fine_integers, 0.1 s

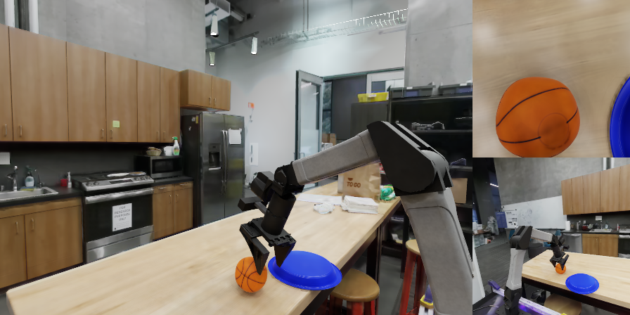R 397 -81 78, 39 -4 -92, -22 -97 -4, 71. Camera 84 473 406, 61 -79 -7, -79 -62 2
39722,-8051,7767,30584,-3543,6244,7146

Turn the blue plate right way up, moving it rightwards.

37726,-10975,9787,30769,-6504,8771,6476
